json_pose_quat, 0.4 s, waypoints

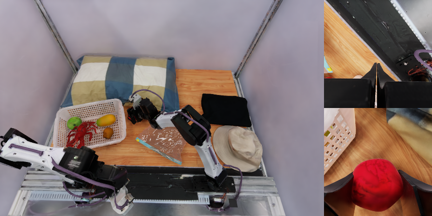R 371 126 28, 48 75 -46, 80 -59 -13, 58. L -25 106 201, -10 -38 -92, -72 66 -20, 0. Camera -149 -38 919, 54 -1 -84, 2 -100 2
{"right": {"position": [0.371, 0.126, 0.028], "rotation": [0.282, -0.777, -0.355, -0.437], "gripper": 0.058}, "left": {"position": [-0.025, 0.106, 0.201], "rotation": [0.119, 0.378, -0.904, 0.159], "gripper": 0.000}}

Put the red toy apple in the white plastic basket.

{"right": {"position": [0.366, 0.116, 0.043], "rotation": [0.280, -0.780, -0.356, -0.433], "gripper": 0.017}, "left": {"position": [-0.025, 0.106, 0.200]}}
